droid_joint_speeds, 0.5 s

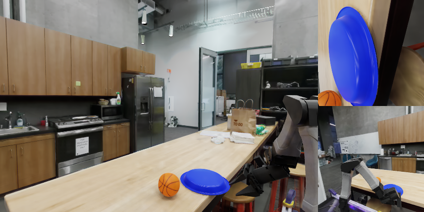R joints -70 105 49 -10 -51 24, 240 -237 28, 82 3 -57, -57 -11 -82, 43. Camera 84 473 406, 61 -79 -7, -79 -62 2

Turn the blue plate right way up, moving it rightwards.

[-0.06, 0.15, -0.09, 0.28, -0.06, 0.18, 0.42]
